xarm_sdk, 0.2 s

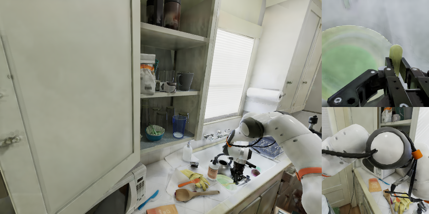R 306 -465 135, -8 21 -98, -80 57 18, 17. Camera 225 563 943, 64 -72 -26, -74 -67 5
arm.set_servo_cartesian([306.1, -464.6, 135.1, 169.3, 7.1, -126.7])
arm.set_gripper_position(166)

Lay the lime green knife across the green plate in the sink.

arm.set_servo_cartesian([319.0, -477.0, 115.2, 169.7, 7.4, -126.9])
arm.set_gripper_position(0)
